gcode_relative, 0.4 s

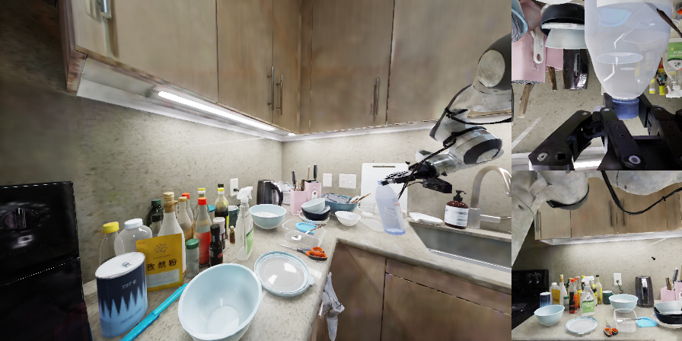R 495 -364 284, 72 56 -42, -62 79 -1, 31. Camera 176 480 391, 89 -46 -7, -46 -89 0

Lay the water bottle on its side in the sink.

G91 G1 X-60.8 Y-46.6 Z-37.7 A-15.7 B16.9 C5.6 S0.2
